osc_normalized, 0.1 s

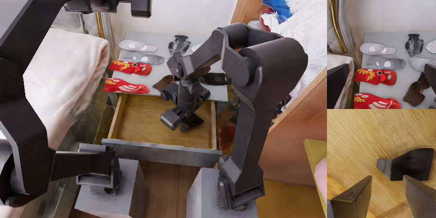R 253 -37 282, -1 -1 -100, 79 -62 0, 34. L 349 161 611, 75 -1 -66, -1 -100 0, 86. Camera -108 0 879, 55 6 -84, 11 -99 0

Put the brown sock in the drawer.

[0.002, 0.001, 0.034, -0.003, 0.007, 0.000, 0.20, 0.000, 0.000, 0.000, 0.000, 0.000, 0.000, -1.00]
